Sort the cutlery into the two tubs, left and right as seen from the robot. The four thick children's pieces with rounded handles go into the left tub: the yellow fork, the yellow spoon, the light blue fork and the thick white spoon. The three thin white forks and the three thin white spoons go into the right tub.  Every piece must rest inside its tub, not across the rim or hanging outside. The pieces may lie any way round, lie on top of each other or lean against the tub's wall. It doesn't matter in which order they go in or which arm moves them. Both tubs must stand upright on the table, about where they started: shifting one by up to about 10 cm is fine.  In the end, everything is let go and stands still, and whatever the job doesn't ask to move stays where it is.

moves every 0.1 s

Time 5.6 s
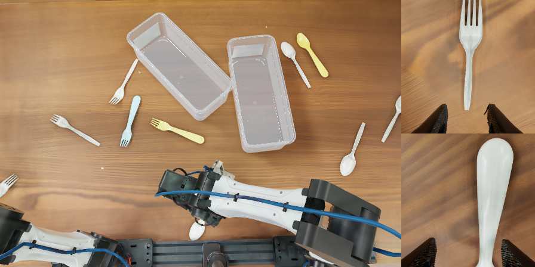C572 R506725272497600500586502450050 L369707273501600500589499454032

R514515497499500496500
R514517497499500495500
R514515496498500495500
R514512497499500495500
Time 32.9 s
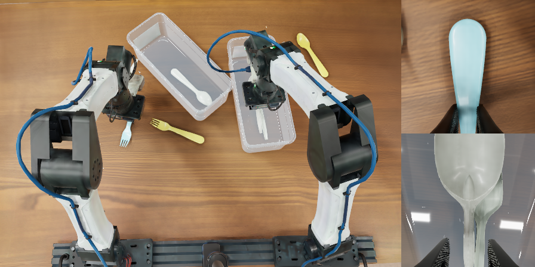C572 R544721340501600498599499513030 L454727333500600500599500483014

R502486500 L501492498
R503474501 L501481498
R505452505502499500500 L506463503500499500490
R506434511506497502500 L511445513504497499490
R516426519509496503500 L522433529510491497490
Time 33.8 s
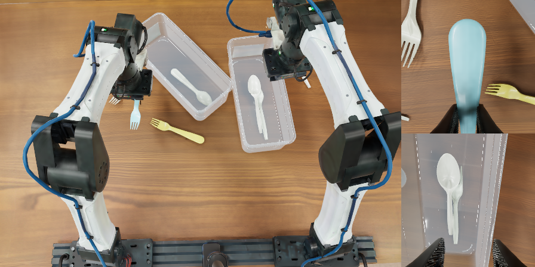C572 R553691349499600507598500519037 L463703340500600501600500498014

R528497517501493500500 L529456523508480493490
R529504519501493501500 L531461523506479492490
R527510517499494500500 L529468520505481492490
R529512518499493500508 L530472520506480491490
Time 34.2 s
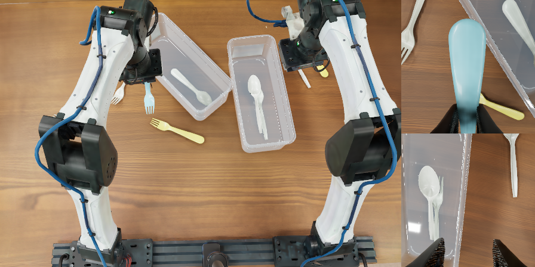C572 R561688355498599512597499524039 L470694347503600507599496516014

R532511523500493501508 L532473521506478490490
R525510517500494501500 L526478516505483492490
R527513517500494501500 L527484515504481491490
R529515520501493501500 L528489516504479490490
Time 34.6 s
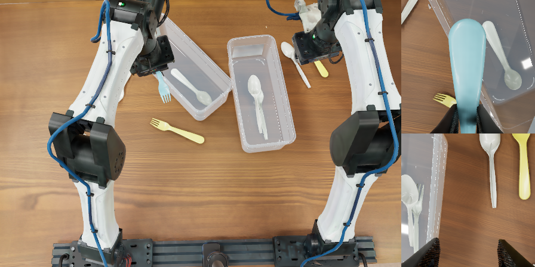C572 R569688361497599515596498529045 L477691352506599512594490532014

R522514518500494502500 L523490513503483492490
R527519519500494501506 L526491515504483491490
R528522522502493501506 L529491519505481490490
R522520517501494502500 L524490516505484491490
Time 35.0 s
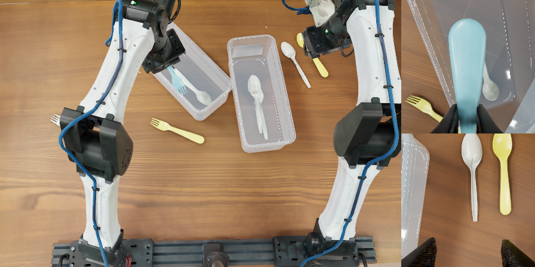C572 R577691367496598519594497535050 L484692356509598516587485547014

R524525516500495502500 L526496516504483490490
R525528518501494502500 L528500518504481489490
R520525515501495501500 L523498514503485490490
R521532513500495501500 L521507509500488492490
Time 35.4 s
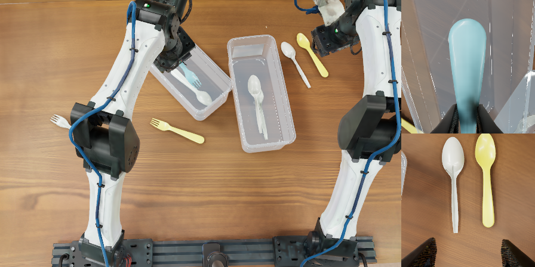C572 R584695373495597523592496539050 L490696361512597520578479559014

R522536516501495502500 L518513510500490494490
R517534510498496502500 L515510508500493495490
R516544506496496502500 L512519502496496497490
R514547510498496502500 L510524501494498499490
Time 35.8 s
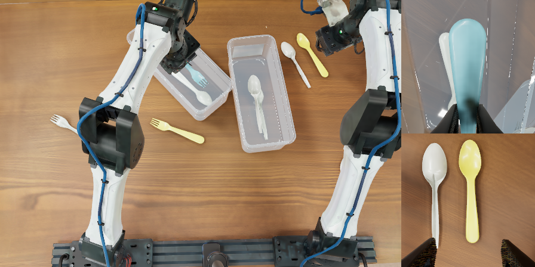C572 R588701379494596528590493542050 L492703363512598518573479565014

R510539506498497502500 L509517502496499498490
R507550500493499503500 L509518502496499499490
R505553500493500503500 L509512503497499498490
R503551500493500503500 L509509504
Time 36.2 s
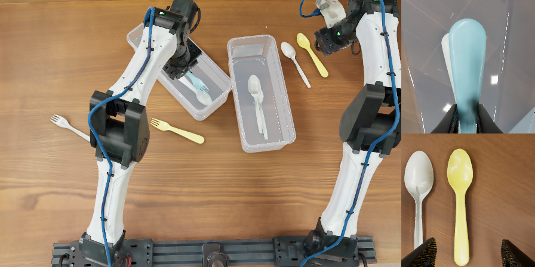C572 R590709383494595530589492544050 L493713363509599511573485567014

R502549496493500503500 L509509503499500498490
R501544496494500502500 L509506503
R500541496494500502500 L509505504
R500540494493500502500 L508505502500500497490
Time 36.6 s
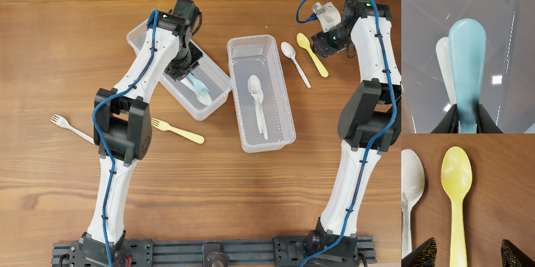C572 R590716385493595530589492544050 L493717364509599511573486567014

R501537493493501502500 L507505499
R499535493493501502500 L507505499
R498533493493501502500 L507503500
R497533493494501502500 L507503499
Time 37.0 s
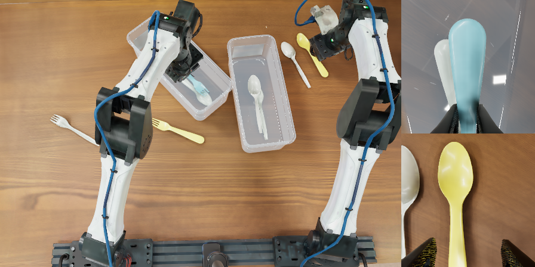C572 R590719385493595529589493544050 L493720364509599510573486567014

R495533495494501502500 L506503499
R494532494494501502500 L506503498
R494531493494501502500 L507501499
R496528492494501502500 L506499499
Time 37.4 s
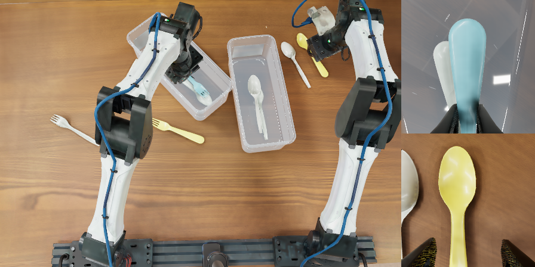C572 R589721386493595530589492545050 L493721364509599510573486567014

R498526490493502502500 L507498499
R499526491493502502500 L507497499
R499525491493502502500 L507497499
R499525491493502502500 L507497499
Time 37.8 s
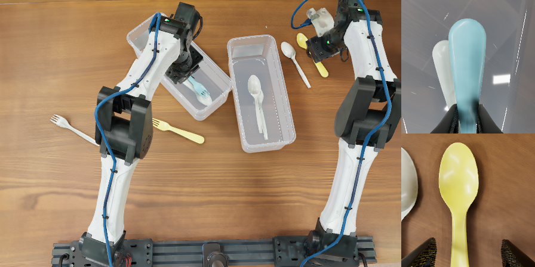C572 R589724386493596528589494545050 L494721364510599510573486567014

R499520492494502502500 L506497499
R499510495497501501500 L504498500
R500503497 L502498501
R500503497 L501497501
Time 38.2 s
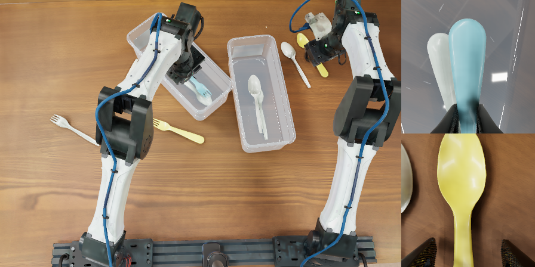C572 R589727384492596525590496544050 L495721364511599509573485567014

R499503497 L500498501
R499504497 L500498502
R499503497 L500498502
R499503497 L500498502
R499503497 L500498502
R499503497 L500498502
R499503497 L500498502
R499503497
R500503497
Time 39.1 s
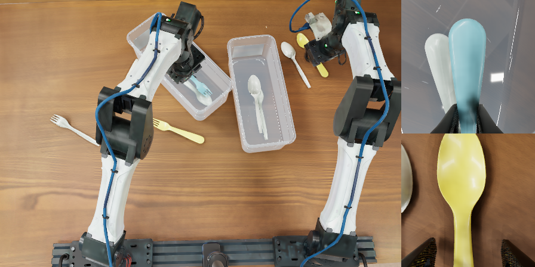C572 R589727384492596525590496544050 L495721364512599510573485567014

R500503497
R499503497
R500503498499500501460 L499501499500500500517
R499503498499500501460 L499500499500500500517
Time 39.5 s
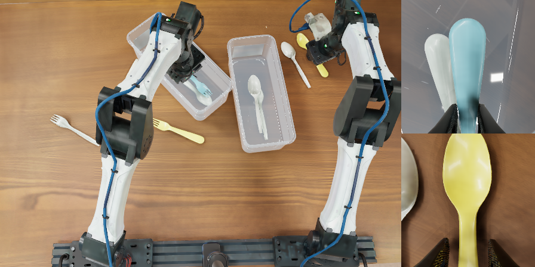C572 R587727384490596525590498544022 L495721364512599510573485567022

R502503498499500499470 L499500499500500500514
R504502499499500498487
R503502499499500498487
R503502499500500498487
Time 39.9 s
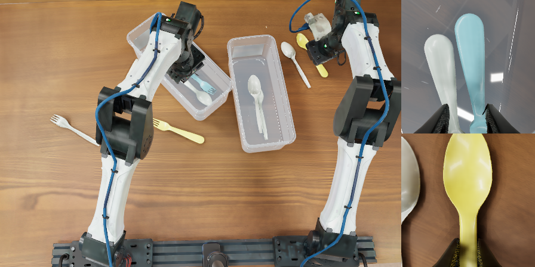C572 R587727384490596525590498544013 L495721364512599510573484567029

R503502500
R504491497 L498489499
R504480495 L498476500
R498460492 L502454505506499498500
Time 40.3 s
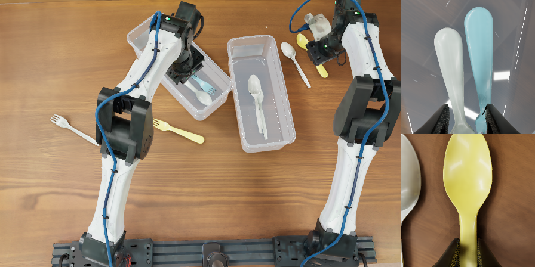C572 R587727382490597522590499544013 L495719363511599508573486567029

R493440491 L508437514513498495500
R481422496506499499490 L503426510514497495500
R483425510512498499490 L502432508513497495500
R487432518515499499490 L502447507511498496500
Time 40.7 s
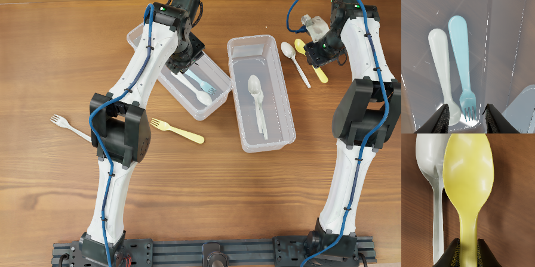C572 R583719376491598515589502545013 L495705365514598517571479567029

R481428513514499499490 L497445503510497496500
R476429505511499500490 L488456496505497498500
R478433509513498500490 L489460498505497498500
R476429511516498500490 L485462497505497499500
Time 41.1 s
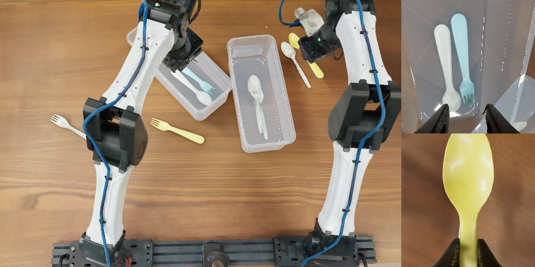C572 R577712375491598515588501547013 L494699363514597517571478567029

R476428507515499501490 L477467495502497500500
R481436506513499501490 L479472496502497500500
R476436506514499501490 L477475495501498501506
R472435504514498501490 L476476492500498501506
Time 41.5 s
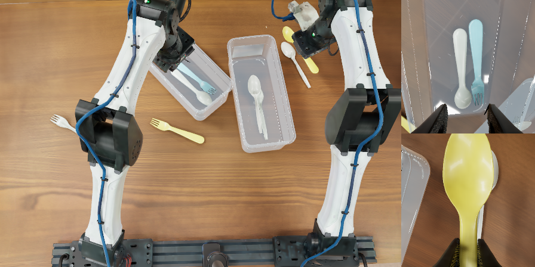C572 R571704374490598517587500549013 L488697360512598513568482571033

R467432500514498502490 L473477490498498502500
R461432500514497502490 L466477488498498502500
R459434499514497503490 L462478486498498503500
R471444501513499502490 L471478490
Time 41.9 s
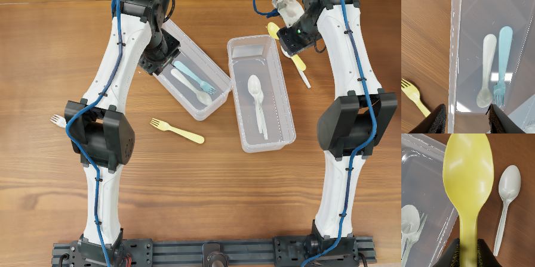C572 R559696372488597519585500552013 L479696356509599506566490574034

R471450500512499503490 L470480487501499502500
R469453498512498503490 L466484483500498502500
R461455496512497503490 L458486480500497503506
R455457493511496503490 L455485481501497503506
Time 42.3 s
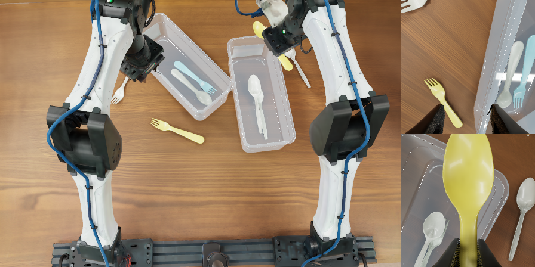C572 R548693370487597521583499555013 L469695350508600501563494577038

R455462493510496504490 L456484481503497503505
R458467493509497504490 L456485481503498503500
R459469492507497503490 L456486480502498504500
R458469492506497503490 L455488480502498504500
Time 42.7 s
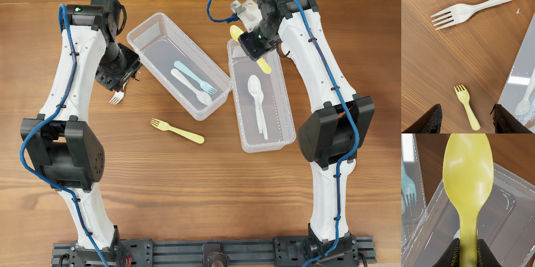C572 R534692366485597520580500560013 L456694343507600500559496580041

R457469493507497503490 L456491480502498504500
R457474496508497504490 L456493480502498504500
R458483495507498504490 L457495480502498504500
R458487496507498504490 L457498480502499504500
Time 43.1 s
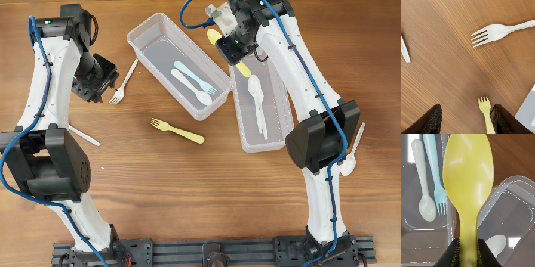C572 R520689362482596522577499564013 L443695336506600499555497583041

R458492494506498504490 L458502479501499505500
R459497492505498503490 L459505479501499505500
R461502492504498503490 L461508480501499505500
R462505492504498503490 L461509480501499505500
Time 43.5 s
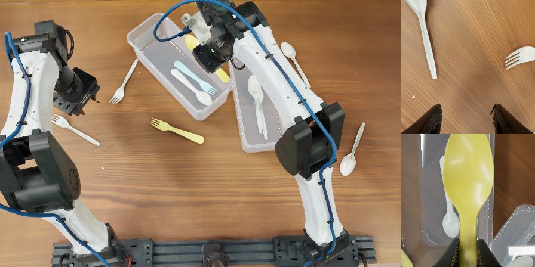C572 R507692359479595525574499567013 L432700330504600498552499586041

R468514494502499502490 L462512480500500505500
R472522496 L463514481500500504500
R480529500499501499490 L468519483501500504500
R486534501497501498490 L472523484501501504500
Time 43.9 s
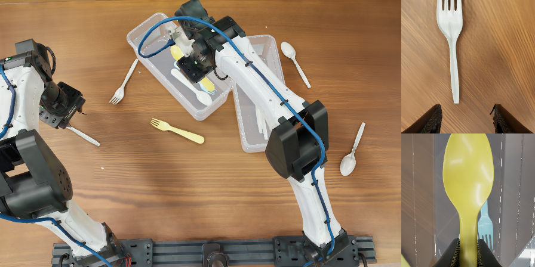C572 R499701357480595523573499568013 L421709325503600498549500587041

R491534503497501498490 L481526487500501504500
R493529505498501499490 L488525491500502503500
R494519504499500499490 L492520494500502503500
R493513504 L494519494
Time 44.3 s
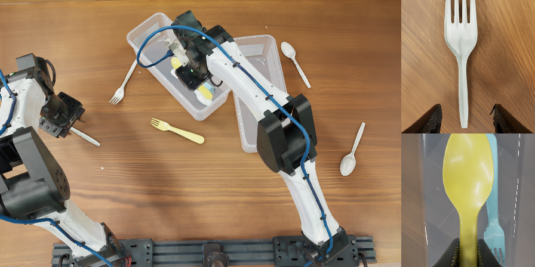C572 R498714357484597517574500568013 L419717323501600501550499587041

R492509506 L494519495
R492506506502500502490 L494519495497500501500
R494506503 L494518494497500501500
R494506503 L495515494497500501500
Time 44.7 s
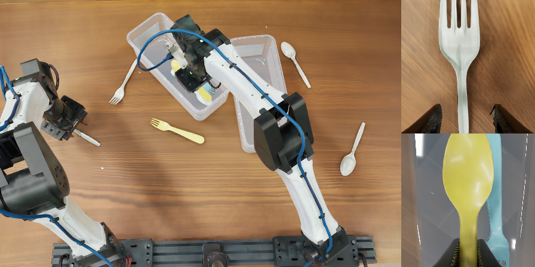C572 R498718358484597517574500568013 L419722323501600500550499587041

R494503503 L496512495497500502500
R494502503 L497511496
R494502503 L497511497
R493502503 L498512497
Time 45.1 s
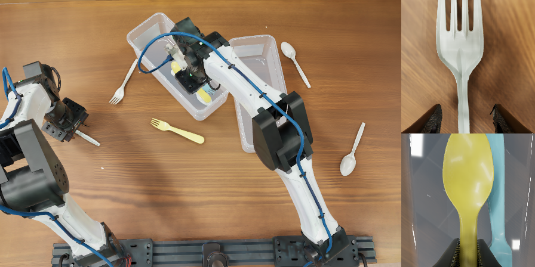C572 R498721358484597517574500567013 L419725323501600500550499587041

R494501503 L498510496
R494499502 L498507495
R494496502 L498504496
R494495503 L497504497
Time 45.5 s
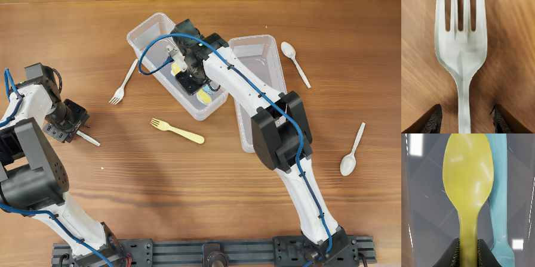C572 R498722358484597517574500567013 L419726323501600500550500587041

R494495503 L497503497
R494495503 L497503497
R494495502 L498503497
R496495501 L499502498
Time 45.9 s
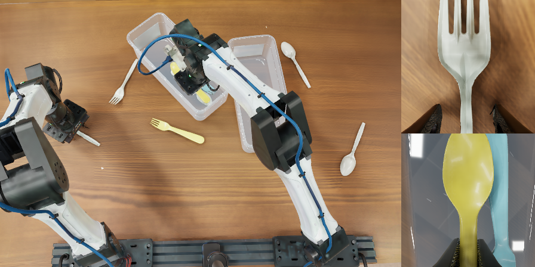C572 R497722358484597518574500568013 L418727323500600499550501587041

R497495502 L499502498
R498496503 L499502498
R499496503 L499502498
R499496503 L499502498
R499496503 L499502498
R499496502 L499502498
R499496502 L499502498
R499496502 L499502498
R499496502 L499502498
R500497502 L499502498
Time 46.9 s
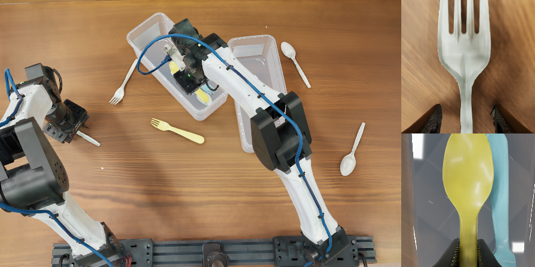C572 R496721359483597519574500568013 L418727323500600499550501587041

R500498501 L499502498
L499502498
L499502498
L499502498
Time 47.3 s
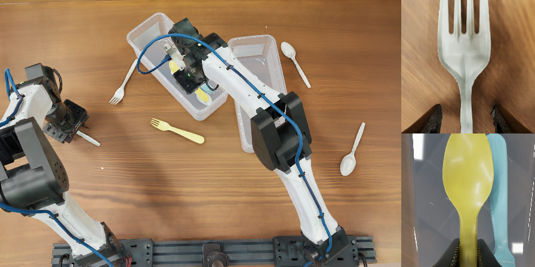C572 R496721359483597519574500568013 L418727323500600499550501587041

L499502498
R501500500500500499517 L499502498499500500460
R501500500500500499518 L499502498499500500460
R501500499500500499514 L499502498499500500482
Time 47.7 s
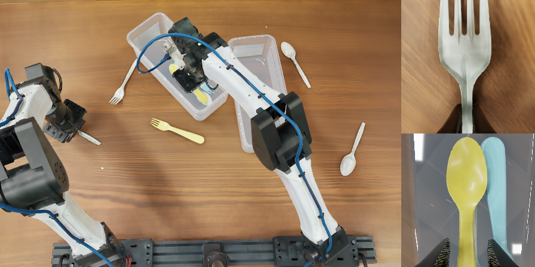C572 R496720359482596520574500568030 L418727323500600499550500587008

R501502498 L499502497499500500493
R501502498 L499502498499500500493
R501502498 L500502498499500500493
R503490498 L503491498
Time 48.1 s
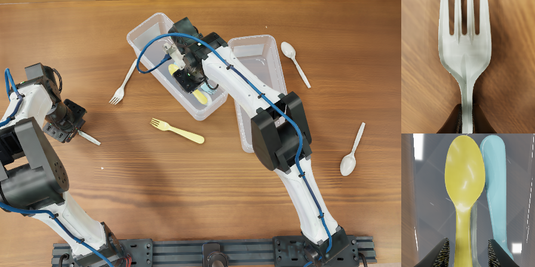C572 R496720359483597519574500568030 L418727323500600499550500587008

R505478497 L507481498
R506456498 L522469501500502500493
R507436500504500503500 L536458511505504500493
R510430502506500505500 L540454520510505500493
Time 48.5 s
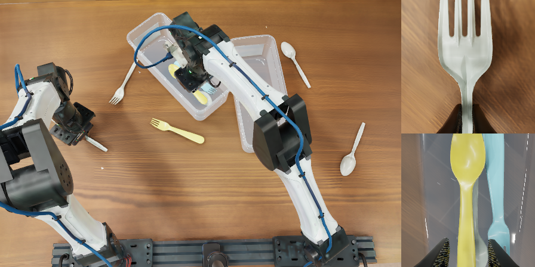C572 R498713355486598514574500568030 L426723319501600490554507584008

R513430501508499505500 L535454523512504500493
R516431500508499505500 L532459520511502499493
R524446497505502504500 L535461518511503497493
R530460494503504503500 L539460518511504496493
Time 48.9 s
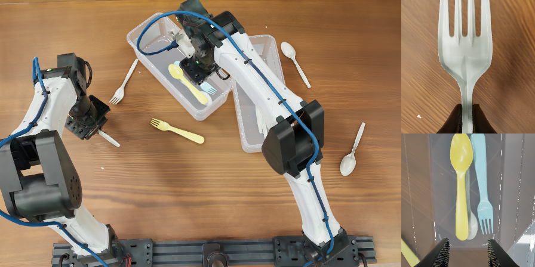C572 R503698354485597518575500566030 L437716321500600493559506581008

R530474492500504502500 L535462518511504496493
R532485488498505502500 L537461519511504496493
R534490485497507502500 L539461517511505495493
R529489486499506503500 L536463516511504495493
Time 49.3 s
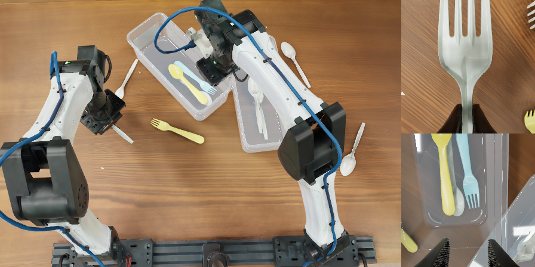C572 R514697351488598515579501561030 L447711323500600495565504576008

R529485488500508504506 L538461515511504494493
R530485487500509504506 L541460514511505494493
R527487488500508503500 L538461514511505494493
R529488488499509503500 L540460514511505493493
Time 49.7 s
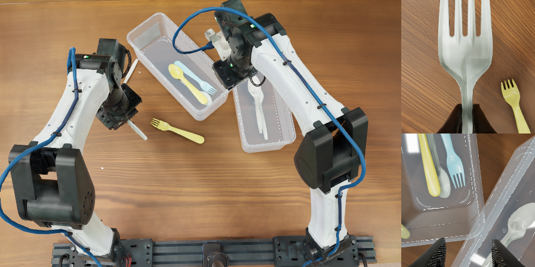C572 R523695348489598514584502555035 L457705324502600498570500572008

R530489486499510503500 L542459513511506493493
R528490487499510504500 L538461512510505493493
R530489487500511504500 L540461511510506493493
R532490485499512504500 L542461510510507493493
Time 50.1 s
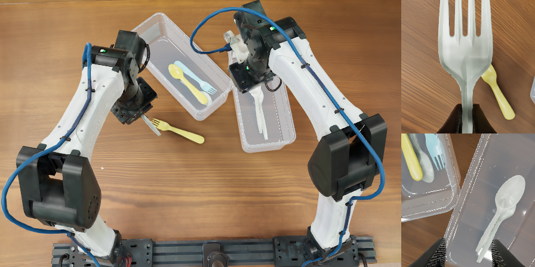C572 R533695345490599512589504546035 L468699326504600501575496566008

R526490487499510503500 L537466509509506493493
R529491486499511503505 L539469508509507493493
R533492482498512503505 L541471508508507493493
R541493479497515502500 L548472508508509492493
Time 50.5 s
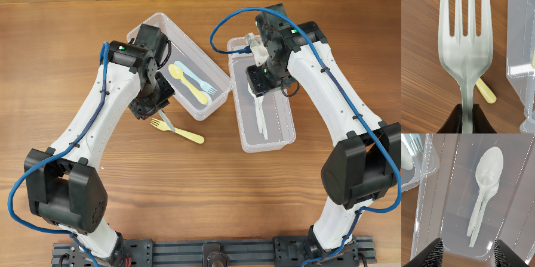C572 R543695341491599510594505534040 L479694328506600507581491558008

R543492479498516502500 L550476508508510492493
R542493478498516502500 L550482506506510493493
R541494477497516502500 L551484506506511493493
R541494477497516501505 L552485507507511493493
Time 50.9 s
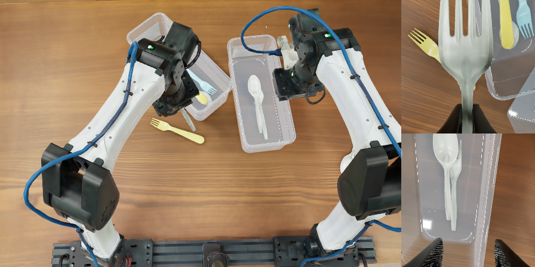C572 R557694337493599508598505517041 L493692329509599510587488547008

R540495477497516501505 L552485507508510493493
R540497477497516501500 L552484507508510492493
R541499476497516501500 L551484507507510493493
R541502476497516500500 L550484508507510493493
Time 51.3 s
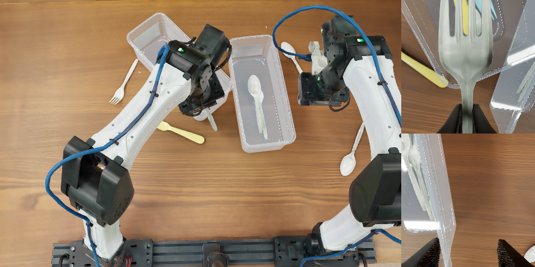C572 R571694332495600505600505499044 L507692330513598513592483536008

R540504475497515500500 L551485508507510494493
R539506475497515499500 L551485508508510494493
R539508476498514499500 L551484507508510494493
R538510477498514499500 L549484507508510495493
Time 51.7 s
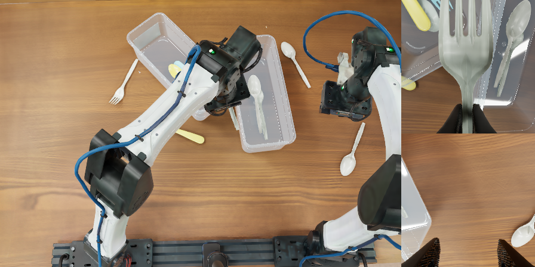C572 R584697326495600501598505482044 L522693332516597516595480525008

R538512477499514498500 L549484508508509495493
R538513479499513498500 L548489506507509495493
R538513478499512497500 L546493505507509496493
R537514479499511497500 L541503504505508497493
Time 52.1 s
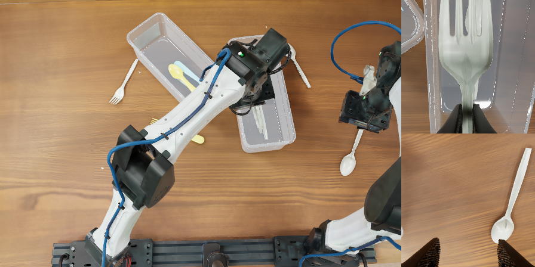C572 R597702321497600499594503466044 L536695334519596519596477517008

R536518478499510497500 L537510504504507498493
R532524479499508498500 L528518505501505500493
R528530480498506498500 L522522505499504501493
R517537484498503499500 L515523505498503501493
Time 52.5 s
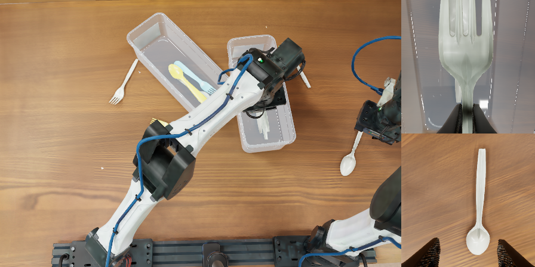C572 R609709317500600501589500455044 L543706335516597516597482514008

R508540486497500500500 L511520503498502501493
R501536487496498502500 L510511502499502500493
R499531488496498502500 L510505502
R499527490497498501500 L510502502501502498493
